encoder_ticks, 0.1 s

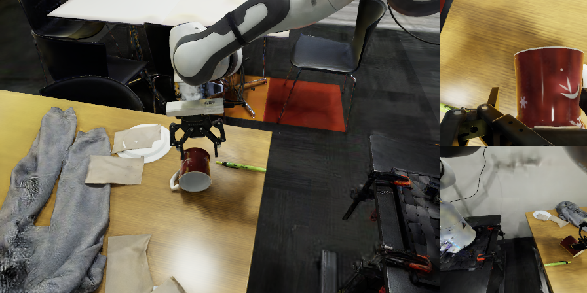R joints -28 60 20 -76 3 117 55, 657 -78 87, -18 41 -89, 95 30 -6, 88. Camera 471 423 683, 17 -67 -72, -97 -25 0
1727,2728,2275,1186,2082,3379,2674,88

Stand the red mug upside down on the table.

1704,2893,2317,1403,2129,3248,2613,88
